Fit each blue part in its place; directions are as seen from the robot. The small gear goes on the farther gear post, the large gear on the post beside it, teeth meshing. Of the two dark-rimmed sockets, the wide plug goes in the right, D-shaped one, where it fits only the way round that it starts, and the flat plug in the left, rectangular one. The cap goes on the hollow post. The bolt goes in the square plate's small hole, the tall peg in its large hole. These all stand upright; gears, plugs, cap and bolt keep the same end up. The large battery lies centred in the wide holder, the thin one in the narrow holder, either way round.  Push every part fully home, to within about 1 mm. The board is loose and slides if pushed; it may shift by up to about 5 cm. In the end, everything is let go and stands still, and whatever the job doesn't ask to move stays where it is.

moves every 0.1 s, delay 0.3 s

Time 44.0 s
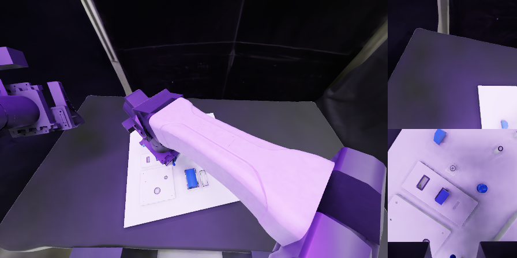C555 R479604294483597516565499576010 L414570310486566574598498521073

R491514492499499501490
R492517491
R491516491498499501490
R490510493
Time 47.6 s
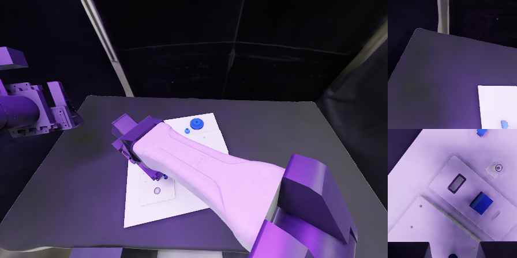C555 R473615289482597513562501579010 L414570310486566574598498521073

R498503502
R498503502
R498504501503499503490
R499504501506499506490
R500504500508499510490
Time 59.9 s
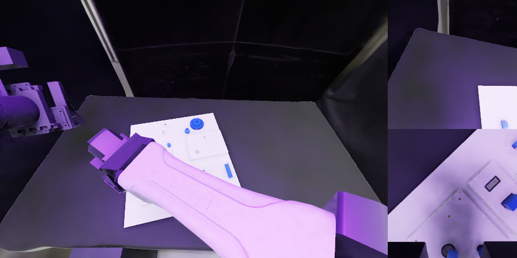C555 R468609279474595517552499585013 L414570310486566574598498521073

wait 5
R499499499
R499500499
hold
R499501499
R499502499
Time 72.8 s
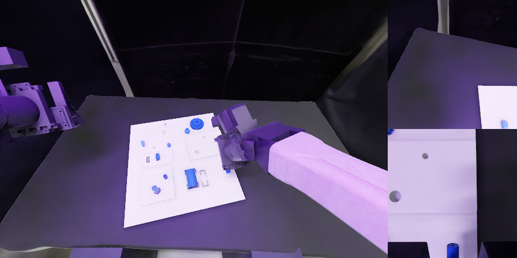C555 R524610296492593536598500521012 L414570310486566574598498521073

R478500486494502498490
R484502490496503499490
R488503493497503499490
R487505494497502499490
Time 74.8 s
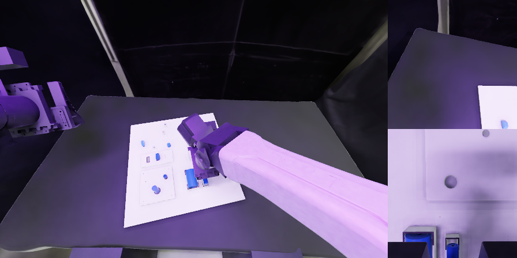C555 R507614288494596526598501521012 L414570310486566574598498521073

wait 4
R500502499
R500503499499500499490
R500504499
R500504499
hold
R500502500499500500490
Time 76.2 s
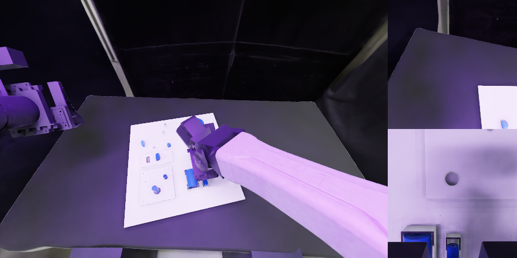C555 R507616287495597525598500521011 L414570310486566574598498521073

R498499508
R497498510
R496497509
R497497508
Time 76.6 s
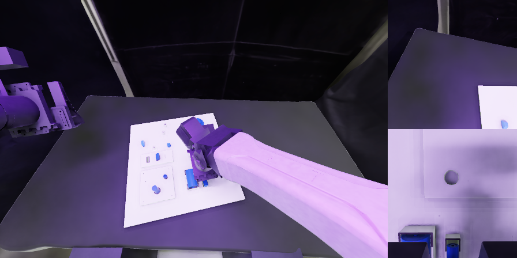C555 R507617287496597523598499521011 L414570310486566574598498521073

R497498508501500501490
R497499507
R497500507
R498501506501500500490
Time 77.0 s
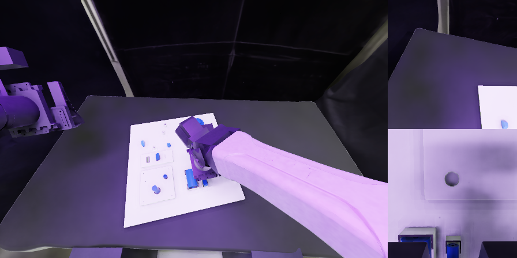C555 R507617288496597523598499521011 L414570310486566574598498521073

R498500505504500502490
R498500505508500503490
R499500505513500504490
R499499505516500505490
R499499505512500504490
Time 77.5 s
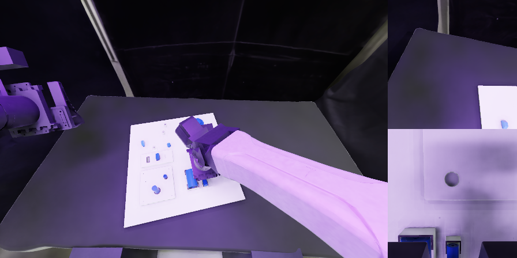C555 R507617288496597523598499521011 L414570310486566574598498521073

R499500505507501502490
R499500504504501501490
R500500504503500501490
R500499503
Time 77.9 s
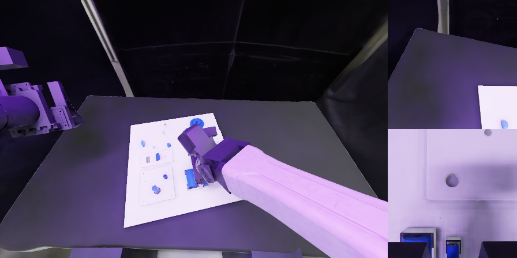C555 R507617288492594534598500521011 L414570310486566574598498521073

R500498503
R500497502
R500497502
R500497502
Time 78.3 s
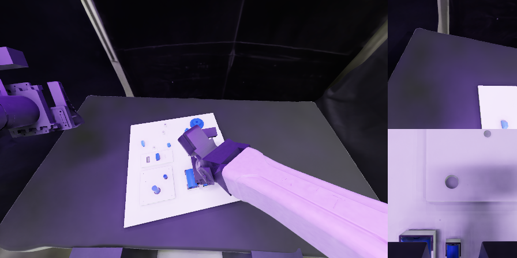C555 R507618288492593536598500521011 L414570310486566574598498521073

R500498502
R500498502
R500498502
R499498502
R499498502
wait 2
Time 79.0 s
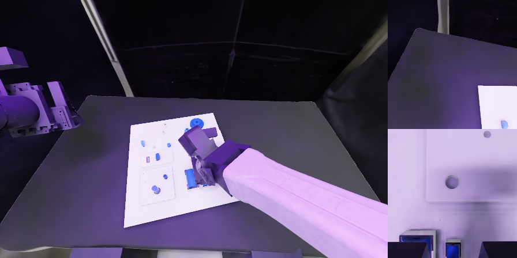C555 R507618289492593537598500521011 L414570310486566574598498521073

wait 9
R500499500500500500514 L507502503499502500500
R500499500500500500512 L515505506498505501500
R500498500500500500512 L526510511497508501500
R500497500 L536514515496511501500
R500497499 L530512514497508501500
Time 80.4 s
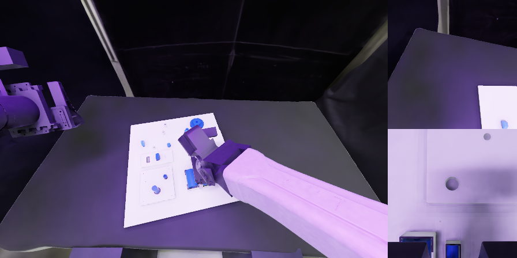C555 R507618289492593537598500521027 L414570310486566574598498520073

R500495499 L529511515498507501500
R501492499 L529509517499506501500
R501491499 L531509520499505501500
R502488498 L536509522499506501500
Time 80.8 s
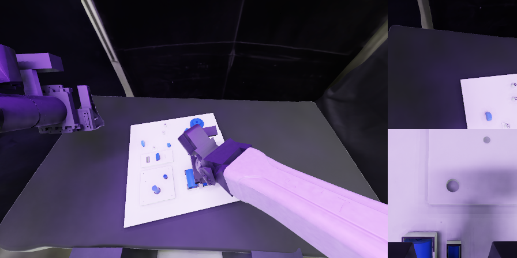C555 R506616289491592537598501521023 L426575313496570571600499507073

R502486497 L537507523500506501500
R503486497 L535504523502505500500
R505484497 L535505523502505500500
R507483496 L536506524501505500500
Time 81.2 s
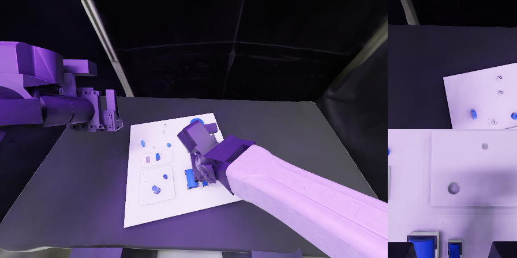C555 R506612289491592538598501521023 L438581317501574567600501497073

R509482495 L536506524501505500500
R518479495497500498514 L538506524501506500500
R528477495496500498514 L538507523501506500500
R533478494496499498507 L537506522501506500500
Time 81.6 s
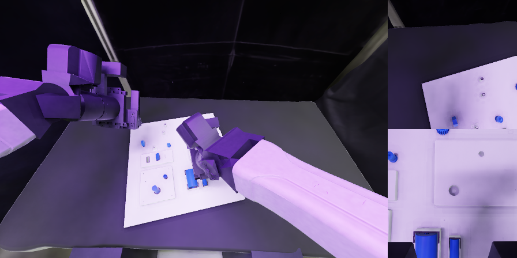C555 R506606289490592539598501522023 L450585322507576565599501488073

R537478493495498497525 L538507522500506500500
R538480491494497497527 L539508522500506500500
R538482491494496497516 L538509522500506500500
R539482490494496497507 L539511520499507500500
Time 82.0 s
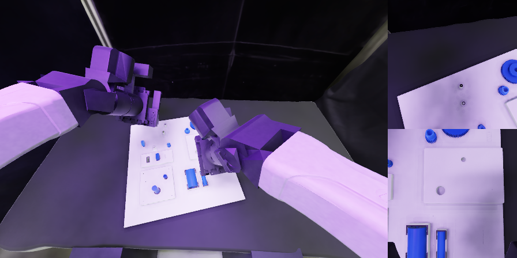C555 R513598290491592539598501521043 L460588327511577563598502480073

R539482489494495497509 L539512520499507500500
R537482490494495498506 L539511519498507500500
R536483490493495498500 L540513517498508500500
R534484490493495498500 L540514515497509500500
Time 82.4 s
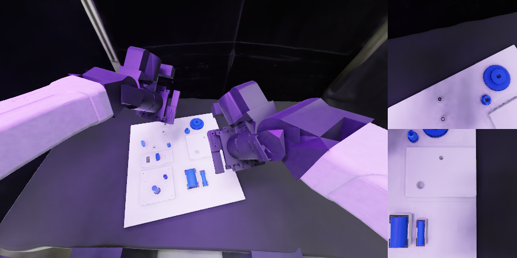C555 R526589289492593537598500522075 L474592334517578560596502471073

R530486490493494498500 L538516512496509501500
R523490490493494498500 L534519509495509501500
R517494491494495499500 L529519506495509501500
R512497492494496499500 L523519503495508502500
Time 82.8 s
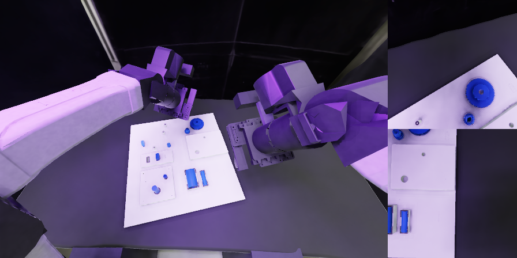C555 R537583289493594535597499523074 L485595339521578559594501465073

R509499493495497500500 L518517502496507502500
R507500495495497500500 L515514502496506502500
R504502497496498500500 L512514500497505501500
R502503498496499500500 L509514499497505501500
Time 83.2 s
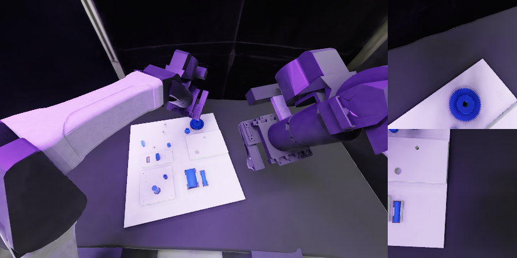C555 R542579287493595531596499527074 L494600343525580555591500458073

R501504498497500500500 L506515498497504501500
R501505499497500500500 L506516498497504501500
R501505499497500500500 L506518499498504501500
R501505500 L507517500498504501500
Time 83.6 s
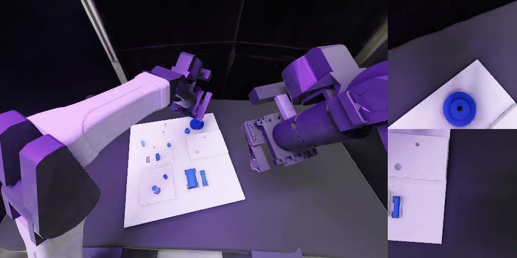C555 R543578286492595530596499529074 L496602344526580553590500456073

R501505500 L506514500499504501500
R500505500 L506513500499503501500
R500504500 L506510500499503501500
R500502500 L506509500
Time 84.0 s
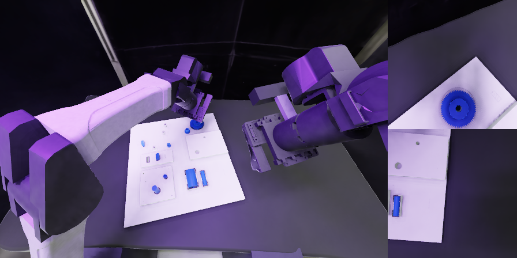C555 R544579286492595529596499529074 L497604343527581551589500454073

L505509500
L505508500
L505506501
L504503501
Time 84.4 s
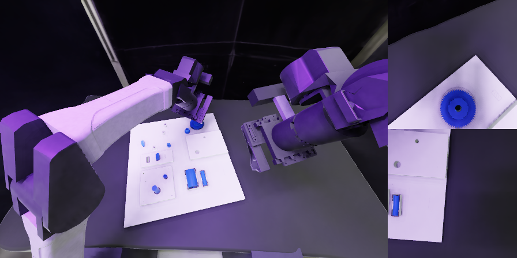C555 R544579286492596528596499529074 L497605343527582551588500453073

L502499502
L501496503
L500496503
L500496502
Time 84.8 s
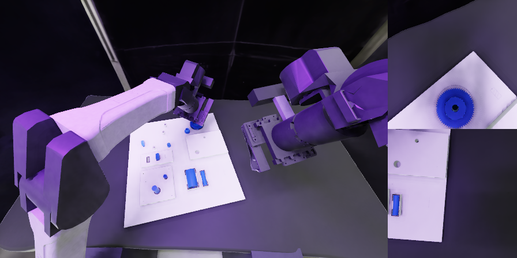C555 R544579286492596528596500529074 L498608343527583549587500451073

L500498501
hold
hold
hold
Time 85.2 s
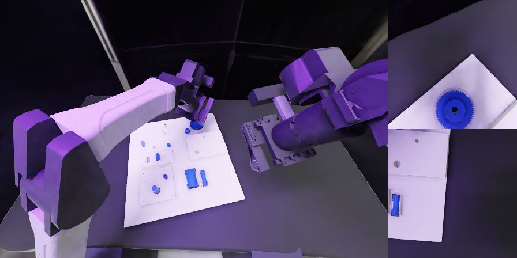C555 R544579286492596528596500529074 L498607343528582550587500451073

hold
L503506506
L507512510
L509516512
L507522508
L505521505
L505517503
L505512503
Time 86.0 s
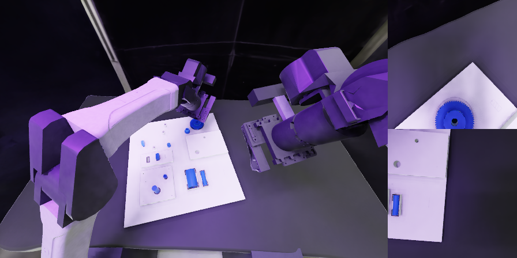C555 R544579286492596528596500529074 L501609347528581551587500451073

L505510503
L505510503
L504511502499500500500
L503512501
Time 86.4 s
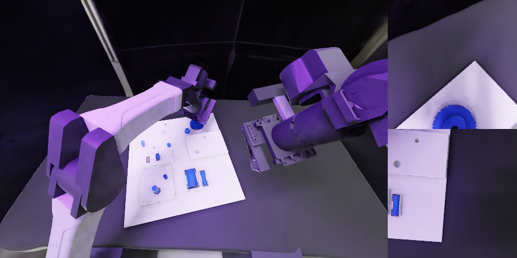C555 R544579286492596528596500529074 L501613348528582550587500451073

L502511500
L502509499
L502507499
L502507499
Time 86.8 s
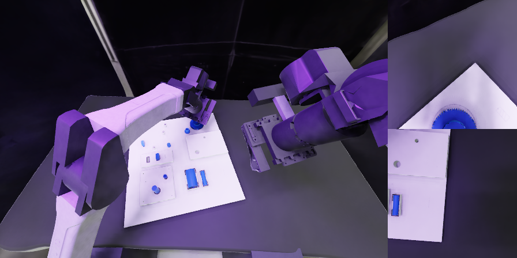C555 R544579286492596528596500529074 L502615349528582550587500451073

L501507498
L501507498
L501507498
L501506498
L500504498
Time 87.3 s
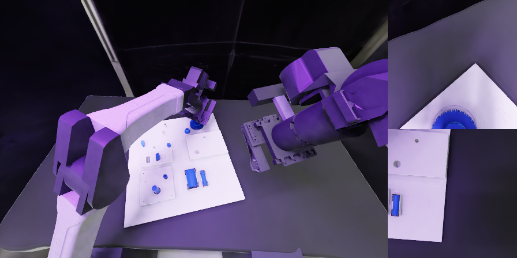C555 R544579286492596528596500529074 L502615349528582550587500451073

L500502498
hold
hold
L499501499500500500460
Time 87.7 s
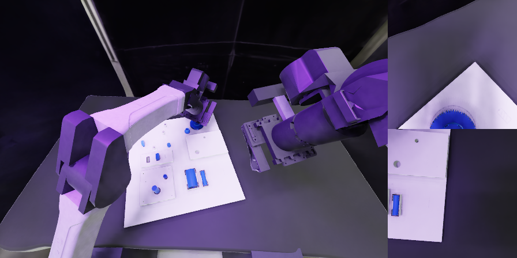C555 R544579286492596528596500529074 L502617349528582549587500451073

L499501499500500500460
L499500499500500500460
L499499499500500500461
L500498500500500500470
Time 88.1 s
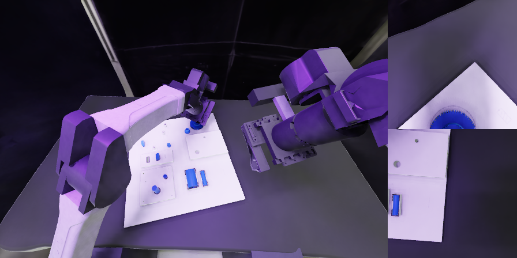C555 R544579286492596528596500529074 L502617349528582549587500451038

L500498499500500500470
L500498499500500500470
L499493498
L498487496
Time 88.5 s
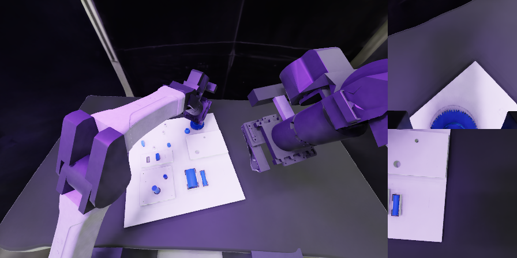C555 R544579286492596528596500529074 L502617349528583549587500451030

L497480494
L496472492
L494464490
L494456489
L487452490503498498490
L480453490504497498490
L467462488504494498490
L459473487504493498490
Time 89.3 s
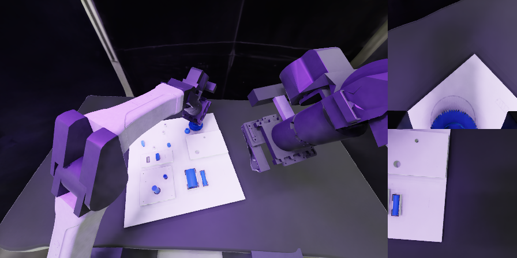C555 R544579286492596528596500529074 L500613346526584547587500451030

L454482492504491498490
L454484497506491498490
L457483500508491497490
L460480499508492497490
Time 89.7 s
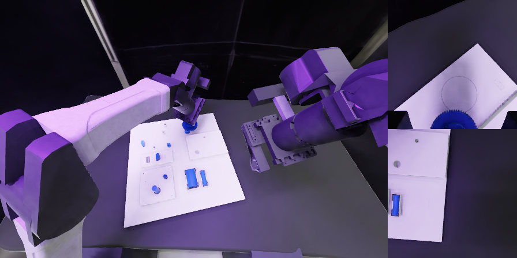C555 R544579286492596528596500529074 L492607339525584548589500454030

L473478503508495497490
L478481506509495497490
L481487506509496497490
L480493502507496498490
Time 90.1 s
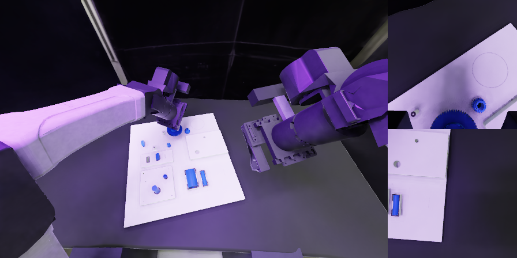C555 R544579286492596528596500529074 L476608335520584550593500463030

L480492503506495498490
L484488506507496498490
L489484507507497498490
L494485508507498498490
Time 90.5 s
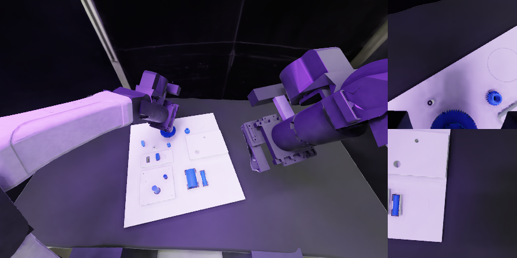C555 R544579286492596528596500529074 L471610333518583552594500467030

L495488508507499498490
L495492507506499499490
L495493506505499499490
L495493507505499499490
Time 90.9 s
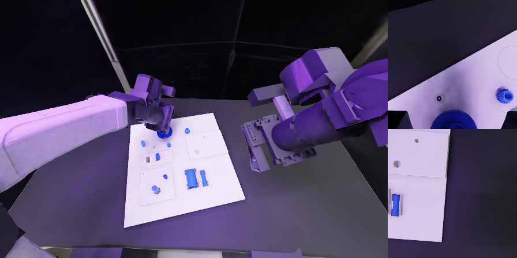C555 R544579286492596528596500529074 L469611334518582554595500468030

L496490508505499499490
L496489507505499499490
L496489506504499499490
L496489506504499499490
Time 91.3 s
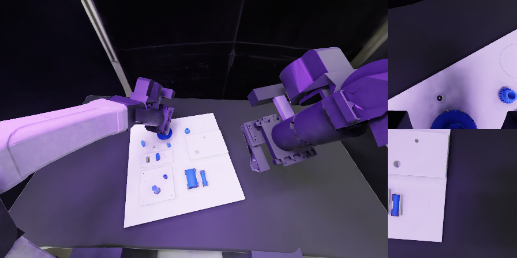C555 R544579286492596528596500529074 L468613333518582555595500469030

L496489505504499499490
L496489505504499499490
L496489504503499500490
L498490504
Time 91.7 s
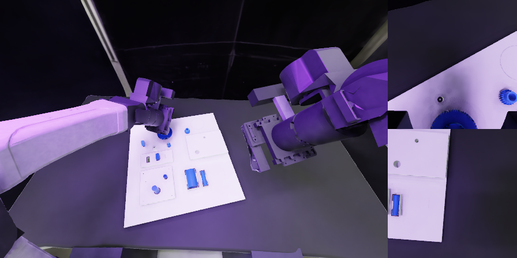C555 R544579286492596528596500529074 L468613334518581556595500469030

L500493503
L500495502
L501497502
L501497502
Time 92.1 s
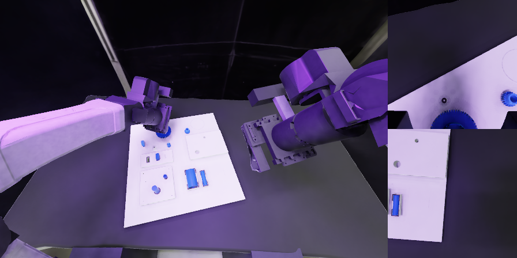C555 R544579286492596528596500529074 L467611334518580557595500470030

L501497502
L501497502
L501497501
hold
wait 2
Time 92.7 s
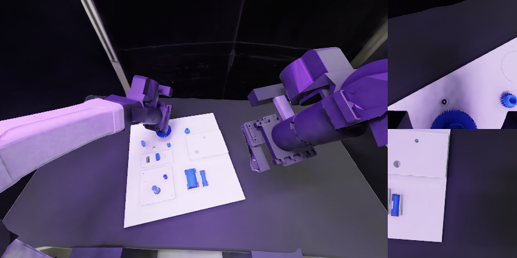C555 R544579286492596528596500529074 L467610335519579558595500470030

hold
L497502500
L494503501499499500490
L495503501
L495505500
L497507500
L498509500498500501490
L498510500
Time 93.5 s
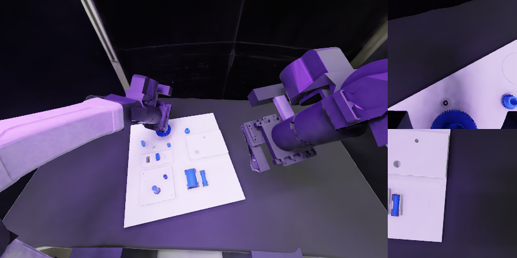C555 R544579286492596528596500529074 L467610335518579558596500470030

L498511500
L498512501
L499513501497500501490
L499515502497500501490
L499516502496500501490
L498519501496500501490
L498523499495500501490
L497525497494500502490
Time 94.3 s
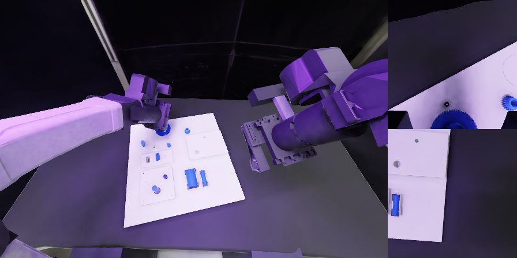C555 R544579286492596528596500529074 L467609336519579559596500471030

L497526497494500502490
L497526497494500502490
L497525497494500502490
L498525498494500502490
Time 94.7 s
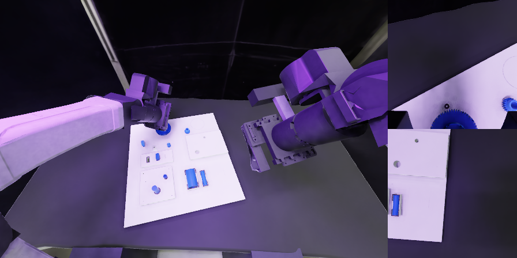C555 R544579286492596528596500529074 L467610337518579559596500471030

L498525498494500502490
L498525498494500502490
L497523498495500501490
L498521498495500501490
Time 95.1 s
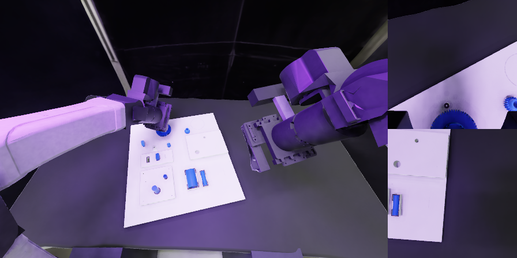C555 R544579286492596528596500529074 L467612336518580557596500471030

L498519498495500501490
L497520498495500501490
L497519498495500501490
L497520497495500501490
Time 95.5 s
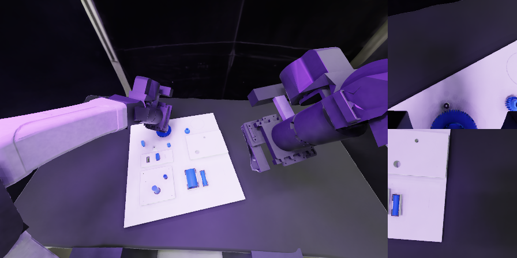C555 R544579286492596528596500529074 L467613337518580557596500471030

L497519497495500502490
L497519495495500502490
L497519494495500502490
L497519492495500502490
L497518492495500502490
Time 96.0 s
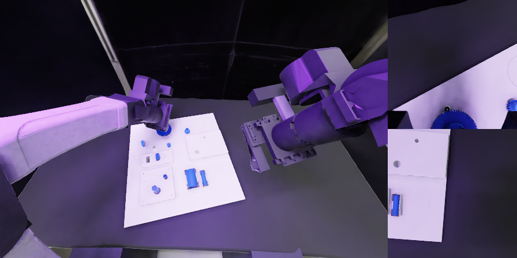C555 R544579286492596528596500529074 L467613338518580557596499471030

L498507496495500502490
L499495499495500502490
L499493496497500501490
L497490492500500500490
L496491488503500499490
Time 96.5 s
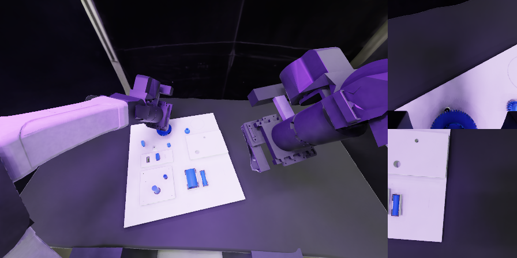C555 R544579286492596528596500529074 L467613339518581556596499471030

L495491486504500498490
L495490488503500499490
L497490492
L499490495
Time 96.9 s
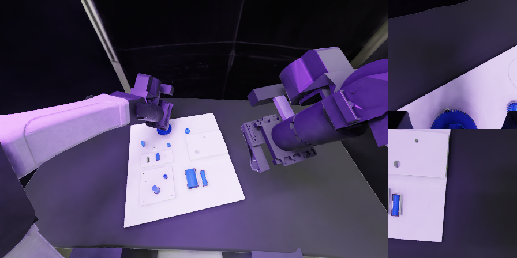C555 R544579286492596528596500529074 L467613337518581556596499471030

L499490495
L499490495
L499490495
L499491496
L500489500
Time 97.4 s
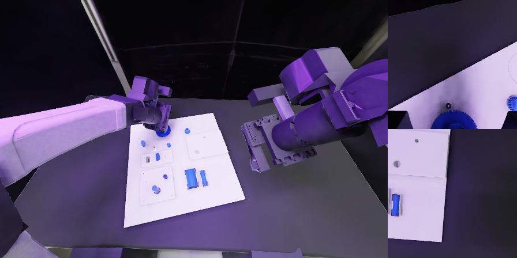C555 R544579286492596528596500529074 L466613336518580557596499471030

L501491501
L501494501
L500497501
hold
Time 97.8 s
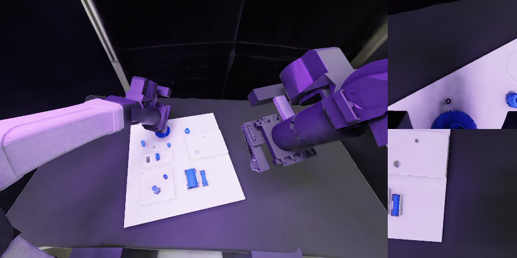C555 R544579286492596528596500529074 L466612335518580557596499471030

hold
hold
L501499501
L500500501
